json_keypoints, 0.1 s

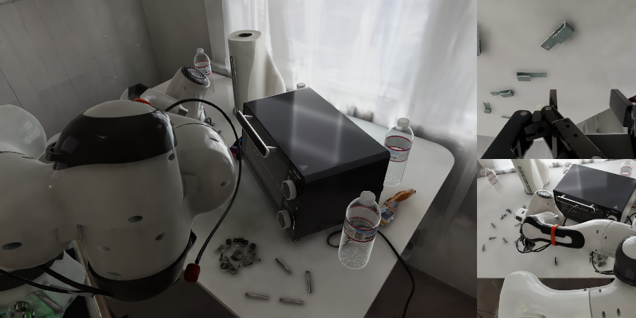R 308 263 67, -38 43 -82, -72 -69 -3, 60. Camera 190 -541 647, 35 70 -62, 86 -51 -9
{"arm": {"points": [353.7, 211.2, 164.9, 337.0, 291.2, 68.3, 279.1, 235.5, 65.6]}}

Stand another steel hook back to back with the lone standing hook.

{"arm": {"points": [372.6, 267.6, 161.2, 347.7, 343.6, 63.2, 295.2, 283.2, 62.4]}}
